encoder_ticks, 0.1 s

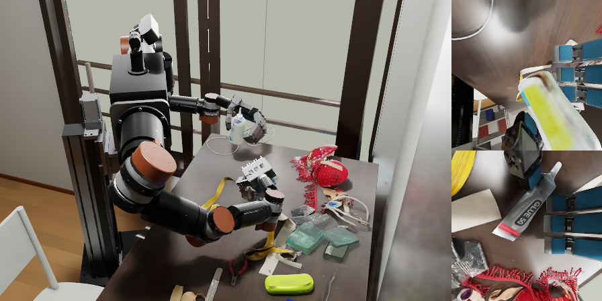R joints 142 -95 22 29 -43 57 -132, 419 -81 26, 37 -10 -93, -42 -90 -7, 17, tips -99 -68 135, -93 -101 129, -63 -110 120, -38 -127 117. L joints -90 -66 -74 94 -121 -36 -135, 374 182 164, -56 -60 -57, 83 -46 -33, 46, tips -101 58 140, -107 128 140, -76 138 136, -42 139 125. Camera 68 -1616 1316, 12 82 -56, 99 -14 0
3666,967,2303,2383,1557,2693,548,17,-99,-68,135,-93,-101,129,-63,-110,120,-38,-127,117,1021,1302,1204,3113,667,1641,515,46,-101,58,140,-107,128,140,-76,138,136,-42,139,125

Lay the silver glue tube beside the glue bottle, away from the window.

3660,955,2302,2354,1565,2702,527,17,-98,-68,134,-93,-101,130,-63,-110,120,-38,-126,117,1021,1302,1204,3113,667,1641,515,45,-101,58,140,-107,128,140,-77,138,137,-42,138,125
